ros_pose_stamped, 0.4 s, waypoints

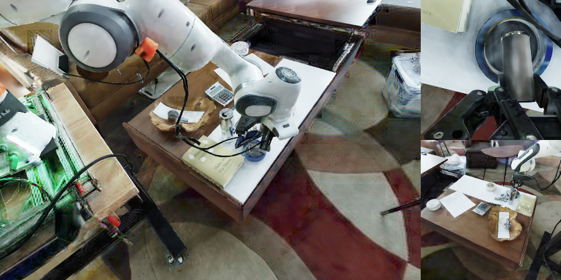R 596 -318 49, -5 10 -99, 90 43 0, 34. Camera 190 -613 746, 31 53 -79, 77 -63 -12
pose: {position: {x: 0.5960, y: -0.3177, z: 0.0486}, orientation: {x: -0.531, y: -0.845, z: -0.029, w: 0.048}}
gripper: {position: 0.0339}

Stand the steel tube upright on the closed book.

pose: {position: {x: 0.6005, y: -0.3190, z: 0.1095}, orientation: {x: -0.529, y: -0.847, z: -0.027, w: 0.042}}
gripper: {position: 0.0002}
